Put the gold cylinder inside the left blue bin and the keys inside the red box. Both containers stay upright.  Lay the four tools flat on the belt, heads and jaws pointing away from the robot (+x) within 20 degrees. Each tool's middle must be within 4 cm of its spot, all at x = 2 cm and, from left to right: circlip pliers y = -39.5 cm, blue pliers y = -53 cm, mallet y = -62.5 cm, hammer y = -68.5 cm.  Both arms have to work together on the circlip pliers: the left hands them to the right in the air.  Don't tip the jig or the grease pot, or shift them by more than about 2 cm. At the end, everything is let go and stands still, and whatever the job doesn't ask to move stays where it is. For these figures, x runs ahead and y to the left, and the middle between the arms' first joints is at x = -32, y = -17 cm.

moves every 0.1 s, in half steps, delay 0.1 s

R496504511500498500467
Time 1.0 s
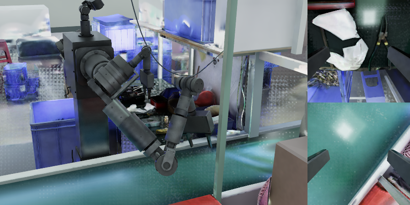C519 R550675602530595510585479451080e509666553 L487688806500600501534501406080e432665792

R489508522501498503468 L503496503
R479516546504494506488 L502496505
R471524566506492507500e504504521 L501498503
R460532589505488509500e504508532
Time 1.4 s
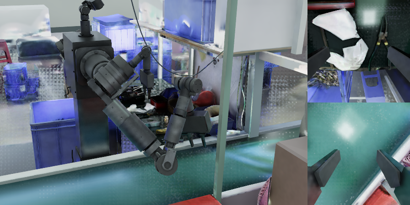C519 R546677609528595512587481454050e509668557 L487688806500600501534501406080e432665792

R456536599503486510500
R452538610504486510500
R448538613506484511500
R446538612506484511500e489514560
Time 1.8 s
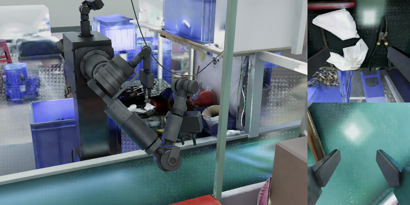C519 R539684626522596516591486461049e508670565 L487688806500600501534501406080e432665792

R446538612506486511500e489510560
R451538605504486510500
R453536602504486510500
R459528585503488510500
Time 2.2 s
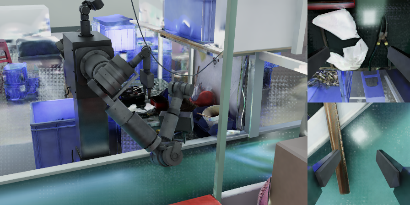C519 R528694652512597523596495472049e505673578 L487688806500600501534501406080e432665792

R466522568501490507500
R477514547502494505500
R484508528
R493504512
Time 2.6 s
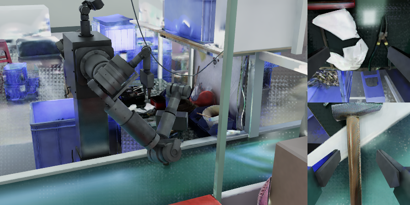C519 R522698664507597525597499478049e502674586 L487688806500600501534501406080e432665792

R494500504
R497500503
hold
hold
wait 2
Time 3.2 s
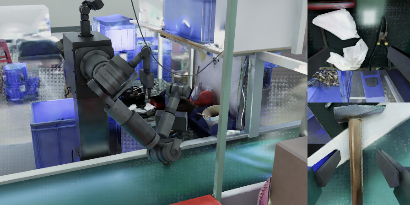C519 R522698665507597525598499478049e502674587 L487688806500600501534501406080e432665792

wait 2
R500504506
R497510514
R496524522
R495536528
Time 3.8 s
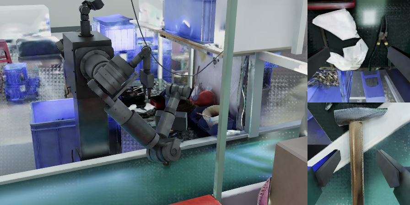C519 R522699667507597525598499478049e501674588 L487688806500600501534501406080e432665792

R497536518
R498532510
R499522504
R499514502
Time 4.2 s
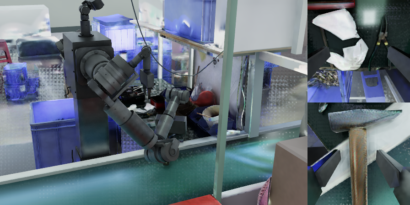C519 R522706671507597525597499478049e499676589 L487688806500600501534501406080e432665792

R500508500500500500460
R498502499499500502460
R500500500500500500472
R502500501500500500474
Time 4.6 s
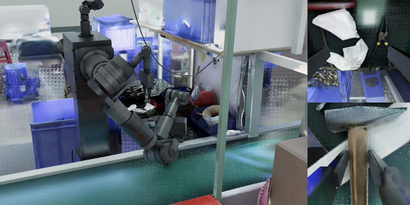C519 R522708672506597525597500477026e498676588 L487688806500600501534501406080e432665792

R500500500500500500474
R500500500500500500474
R500486500
R500472500
R501466503
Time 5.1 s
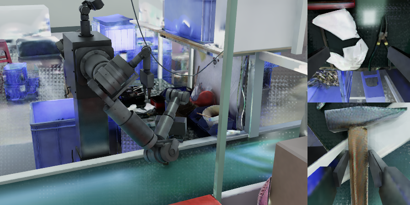C519 R521707671506597524597500478026e498676589 L487688806500600501534501406080e432665792

R501464503
R501478503
R501494503
hold
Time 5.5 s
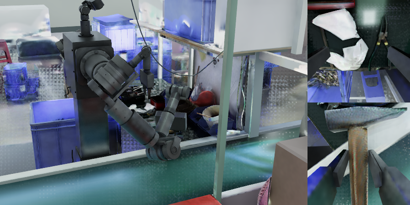C519 R522701671506597524598499478026e501674591 L487688806500600501534501406080e432665792

hold
R506500490500504500490
R511500478500508500490
R523500453500514500490
R533502434500522500490
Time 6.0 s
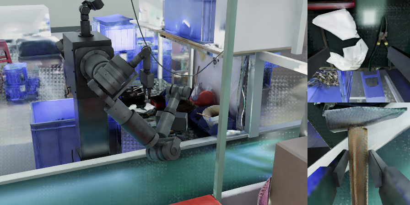C519 R524701668508597525596499474026e501675588 L487688806500600501534501406080e432665792

R545502408500528500490
R553502394500532500490
R557504385500536500490
R556504382498536499490
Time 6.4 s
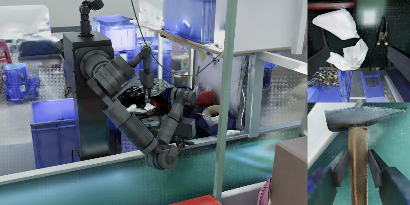C519 R532700652512596524590499456026e500676577 L487688806500600501534501406080e432665792

R555504384498536499490
R555502384500536500490
R555502384499536502490
R556504382497536501490
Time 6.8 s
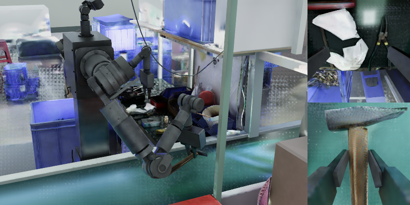C519 R545700625518597519573500431026e497675559 L487688806500600501534501406080e432665792

R554502386498534499490
R552502387500534500490
R546502396500532500490
R542502405497528501490
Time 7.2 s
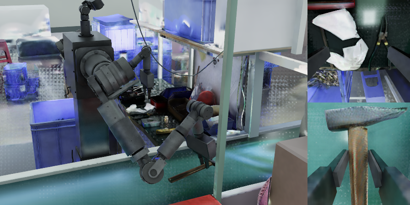C519 R556700602523596514553500415026e494673546 L487688806500600501534501406080e432665792

R534516425497522501490
R527530444500518500490
R511540468500510500490
R502544486
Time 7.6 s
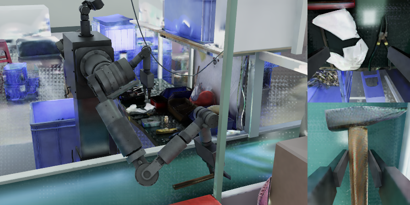C519 R563704588524596510540500408026e491671540 L487688806500600501534501406080e432665792

R496534494
R496520499
R498510499499500502518
R498504499499500502518
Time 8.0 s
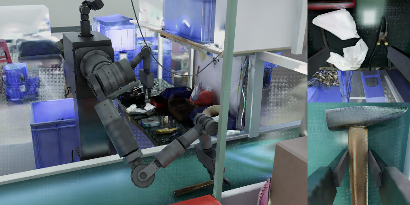C519 R564710587525596510538500407030e488672538 L487688806500600501534501406080e432665792

R500500500500500500510
hold
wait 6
R500488500
R500476500
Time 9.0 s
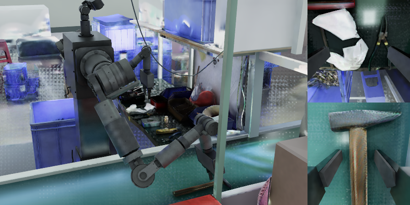C519 R564710587524597509538500407044e488672538 L487688806500600501534501406080e432665792

R494464515
R486456529
R474472560501498496500
R459490587
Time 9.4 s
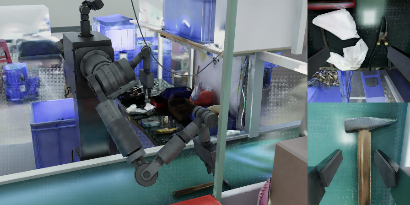C519 R561703591524597509538499407044e491672542 L487688806500600501534501406080e432665792

R445500605501498496500
R441498614
R438498617503498497500
R439498620504498495500
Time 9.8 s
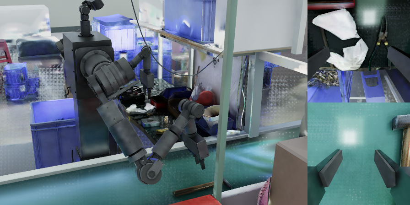C519 R551703609526596509538499407044e490677553 L487688806500600501534501406080e432665792

R437500619
R436498621
R440498622501496503500
R441500625500496504500
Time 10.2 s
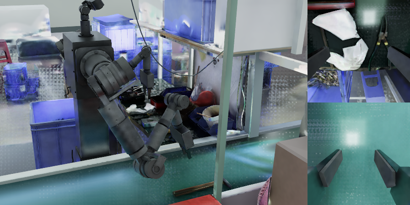C519 R537703636528595510538499407044e488681575 L487688806500600501534501406080e432665792

R447500625499496508500
R449500626498496510500
R453500628495498513500
R455500628493498517500
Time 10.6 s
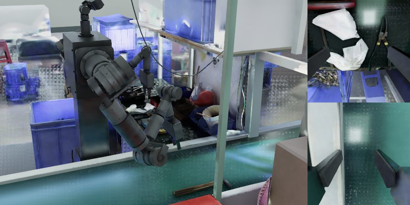C519 R526704662522597508539499408044e487678597 L487688806500600501534501406080e432665792

R461498624494498519500
R462500621494498521500
R470500600495498517500
R477498584496498516500e525450566
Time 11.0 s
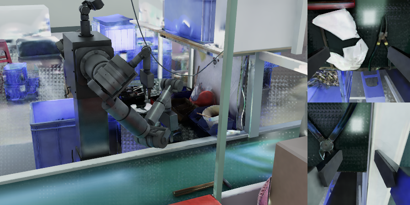C519 R518706686507600502539499408044e487670620 L487688806500600501534501406080e432665792

R487498555496500511500e531462541
R498496532496498505500
R498498514
R499498504
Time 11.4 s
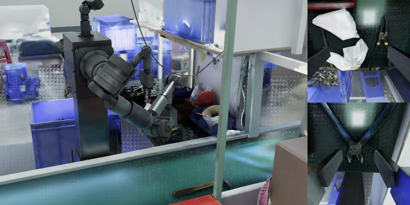C519 R516706696500600499539499408044e491663629 L487688806500600501534501406080e432665792

hold
hold
R497510501500504500500
R497520503500508500500
R495528502
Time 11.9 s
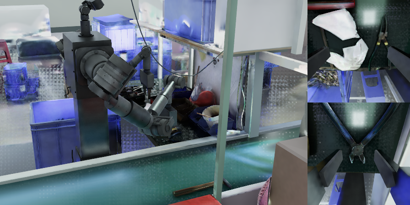C519 R516707697500600500538500407044e491663629 L487688806500600501534501406080e432665792

R495534502500504500500e510508485
R496526499e517504483
R505518493
R503508499498500499460
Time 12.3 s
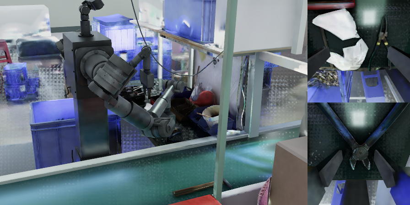C519 R515712697500600500535500406044e491664627 L487688806500600501534501406080e432665792

R500502500500500500460
R500500500500500500476
R501500498500500500476
R500500500500500500476
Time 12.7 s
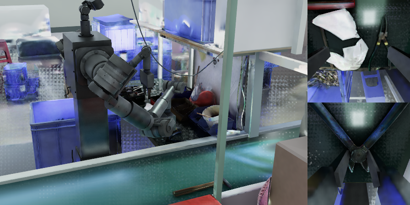C519 R515713697500600500535499406024e492664627 L487688806500600501534501406080e432665792

R500484500
R500464500
R502456501e527484502
R501456503e532482502
R506476500
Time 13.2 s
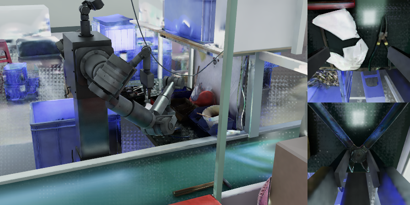C519 R514706697500600500535500406024e494662628 L487688806500600501534501406080e432665792

R504492501
hold
hold
R499500491500492500490
R497500481500484500490
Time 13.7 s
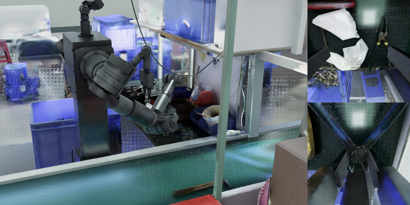C519 R515704697501600500535500406024e496661628 L487688806500600501534501406080e432665792

R495502459500466500490
R491502442500450500490
R491504425501440498490e540520428
R489502416501430498490e546518417
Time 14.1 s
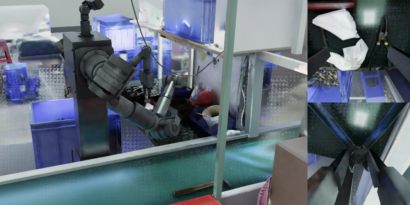C519 R512704688500600501564501423024e500664619 L487688806500600501534501406080e432665792

R496504412499426497490
R497504417499426497490
R501502416499428497490
R505502418498428499490
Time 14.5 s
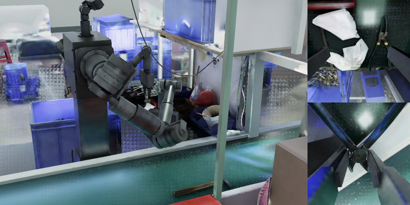C519 R509704671500600501596500472024e509667602 L487688806500600501534501406080e432665792

R512502421498426499490
R519502421499426497490
R526502424499428497490
R534500427501428498490
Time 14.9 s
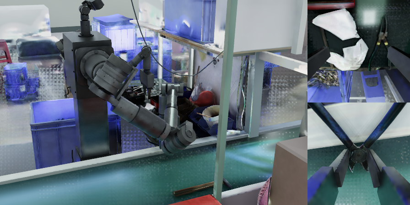C519 R511704654500600500595501531024e517664585 L487688806500600501534501406080e432665792

R542500428501428498490
R545500430499428497490
R553500433499428497490
R558500437499428497490
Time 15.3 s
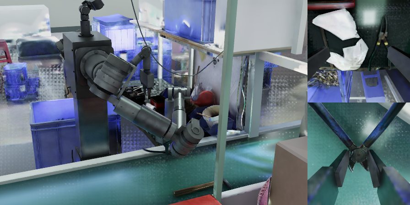C519 R518704641500600500561500579024e525658568 L487688806500600501534501406080e432665792

R565500440498430499490e507478434
R571500442498430499490e498484441
R563500450500434500490
R564500453499438497490
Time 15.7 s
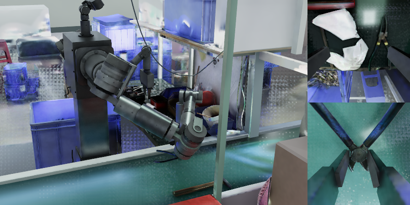C519 R531704629500600500506500600023e528652554 L487688806500600501534501406080e432665792

R560504457499448497490e495490464
R554510461498456499490e485506472
R531528476499472502490
R519540484500486500490
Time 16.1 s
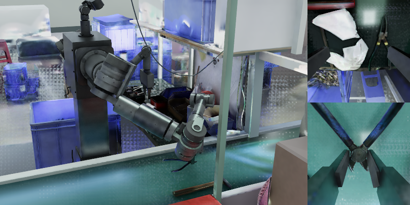C519 R541705622500600500469501595023e528649547 L487688806500600501534501406080e432665792

R506532490500492500490
R500520496e481522503
R499510497499500502522e484520507
R495504502501500503522
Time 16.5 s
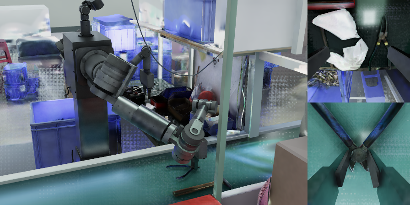C519 R545711620501600500462501593023e525651545 L487688806500600501534501406080e432665792

R499500502500500500512
hold
hold
hold
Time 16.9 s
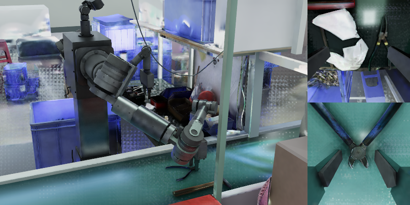C519 R544712620500600500462500593045e524652545 L487688806500600501534501406080e432665792

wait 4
R500488500
R500474500
R497460512501500496500
R493450523503500493500
R479468556506500485500e497522544
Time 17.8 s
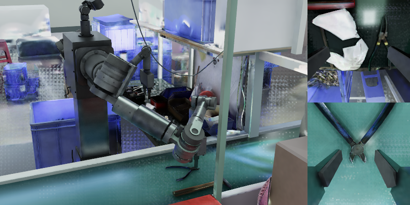C519 R543706621502600500463501593045e526652548 L487688806500600501534501406080e432665792

R471490583509502478500e487538564
R453500611513500479500
R451500622511500478500
R453498628507500481500
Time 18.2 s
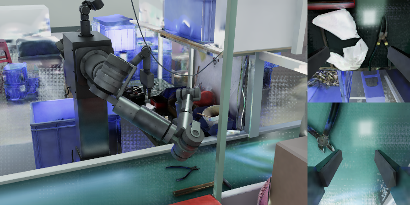C519 R538703639518598506466501594045e525657562 L487688806500600501534501406080e432665792

R456498631509498484500
R460498631507498488500e473520625
R465498630504500491500e464516628
R465498635
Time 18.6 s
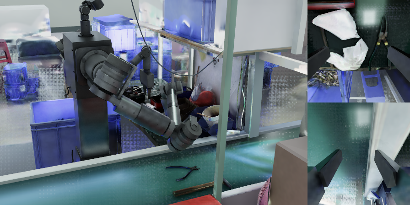C519 R531703666530595510467500595045e522660586 L487688806500600501534501406080e432665792

R470498634501500498500
R477498633
R477498633499502502500e447482621
R479496627e438478617
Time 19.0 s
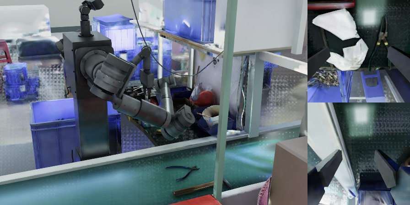C519 R527703693532594509469501595045e516657612 L487688806500600501534501406080e432665792

R471498626500502504500
R480496604
R484494582
R491496555
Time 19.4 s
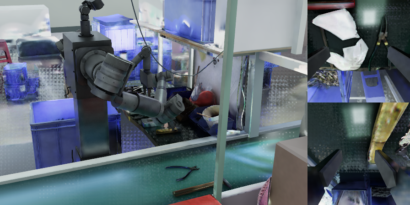C519 R524704716530595508471501596045e506651632 L487688806500600501534501406080e432665792

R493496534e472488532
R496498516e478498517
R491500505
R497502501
